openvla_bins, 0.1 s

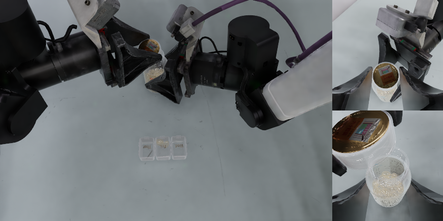R -21 -75 522, -92 -20 34, 35 -83 44, 50. L -28 -105 430, 88 -38 27, 46 82 -35, 39. Camera 459, -3 -48 -88

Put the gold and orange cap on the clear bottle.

128 128 128 128 128 128 26 128 128 128 128 128 128 0
